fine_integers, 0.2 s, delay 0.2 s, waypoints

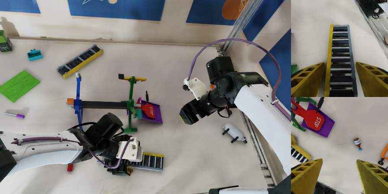R 296 -266 129, 22 14 -97, 52 -85 -1, 77. L 171 -50 16, -13 -70 -70, -98 18 0, 70. Camera -1 -2 699, 53 -14 -84, -8 -99 12
29649,-26579,12912,-29279,-8242,-3821,7731,17052,-5045,1557,15696,-18859,6590,6957

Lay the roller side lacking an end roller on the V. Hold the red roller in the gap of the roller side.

29347,-26560,13223,-29305,-8283,-3746,7825,16484,-2717,2398,15814,-18856,6519,7030
